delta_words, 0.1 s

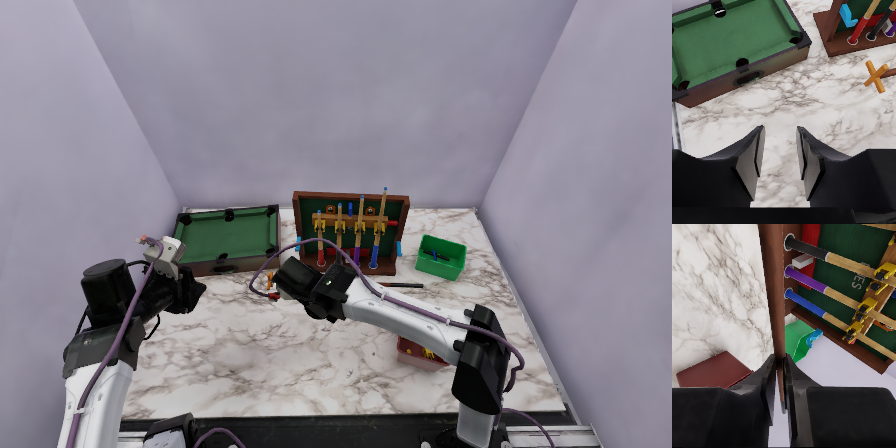R 20 647 407, 6 72 69, 2 -69 72, 10. L -313 597 372, 26 43 86, 96 0 -29, 31. Camera 840, 1 73 68, 100 -1 0

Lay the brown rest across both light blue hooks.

R left 11 up 32 away 50 tipaway 10 ccw 1 tipleft 2 close 10 L right 0 open 1
